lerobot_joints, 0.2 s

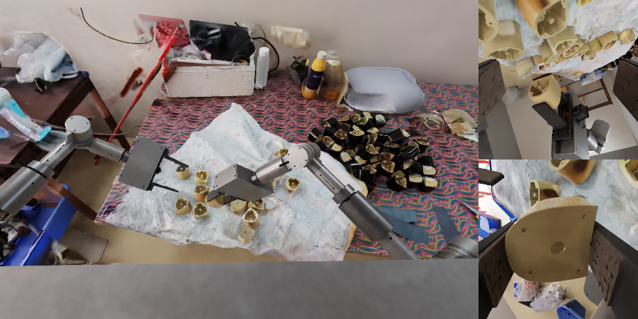R joints 118 -105 -107 -82 50 72 31, 400 57 120, 0 69 -72, 8 -72 -69, 45. L joints 67 94 -83 -75 -82 79 -72, 477 183 119, -14 -86 -49, 88 -34 35, 78. Torso joints 243. Base. Camera 87 -3 758, 59 -1 -81, -2 -100 0
{"right_j1.pos": 118.2, "right_j2.pos": -105.1, "right_j3.pos": -107.0, "right_j4.pos": -82.3, "right_j5.pos": 50.4, "right_j6.pos": 71.8, "right_j7.pos": 31.0, "right_grip.pos": 58, "left_j1.pos": 67.4, "left_j2.pos": 93.9, "left_j3.pos": -83.5, "left_j4.pos": -74.7, "left_j5.pos": -82.0, "left_j6.pos": 78.9, "left_j7.pos": -71.6, "left_grip.pos": 100, "t1.pos": 242.7, "forward.pos": 0.0, "left.pos": 0.0, "turn_left.pos": 0.0}

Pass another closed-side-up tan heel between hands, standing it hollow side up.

{"right_j1.pos": 116.4, "right_j2.pos": -104.6, "right_j3.pos": -105.8, "right_j4.pos": -79.4, "right_j5.pos": 58.4, "right_j6.pos": 66.8, "right_j7.pos": 20.6, "right_grip.pos": 0, "left_j1.pos": 69.1, "left_j2.pos": 95.2, "left_j3.pos": -85.4, "left_j4.pos": -73.9, "left_j5.pos": -85.0, "left_j6.pos": 78.9, "left_j7.pos": -69.2, "left_grip.pos": 100, "t1.pos": 242.7, "forward.pos": 0.0, "left.pos": 0.0, "turn_left.pos": 0.0}
